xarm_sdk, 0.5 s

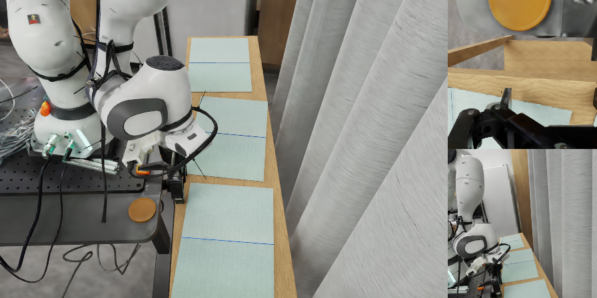R 249 -179 31, 0 -20 -98, 1 98 -20, 88. Camera 340 -615 748, 2 62 -79, 100 -3 0
arm.set_servo_cartesian([249.0, -178.7, 30.9, -168.5, 0.0, 179.7])
arm.set_gripper_position(850)

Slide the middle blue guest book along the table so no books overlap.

arm.set_servo_cartesian([251.8, -180.6, 32.0, -168.3, 0.1, 179.8])
